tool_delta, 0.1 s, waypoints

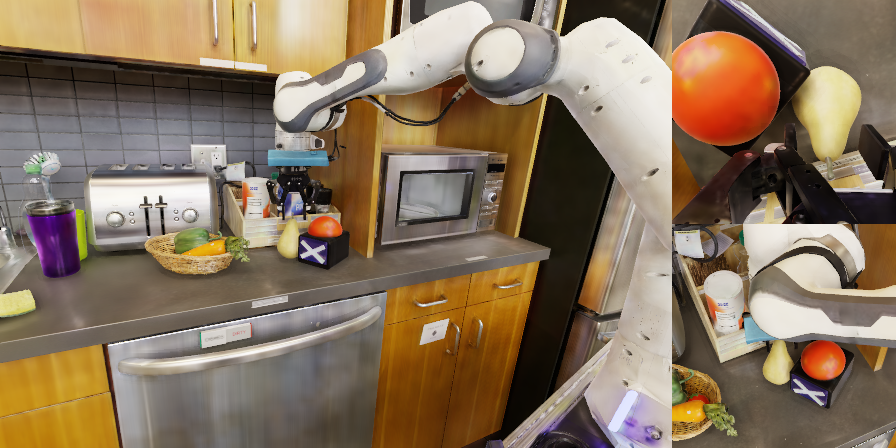R -97 253 903, 2 100 3, -99 3 -11, 50. Camera 367, 1 29 96, 100 -5 0

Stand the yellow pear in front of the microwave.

R491507532497499498499
